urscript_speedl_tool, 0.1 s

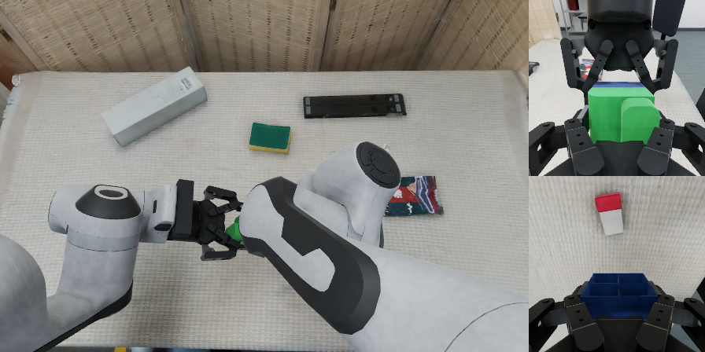R -5 714 190, -43 90 -1, 3 0 -100, 60. L -39 691 189, 90 43 2, 3 -1 -100, 60. Camera 857, -2 92 39, 100 2 0

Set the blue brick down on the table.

speedl(in_tool([0.069, -0.001, 0.001, 0.00, 0.00, 0.00]), a=5) # right
rq_move(194) # right
speedl(in_tool([-0.001, 0.001, -0.091, 0.00, 0.00, 0.00]), a=5) # left
rq_move(196) # left
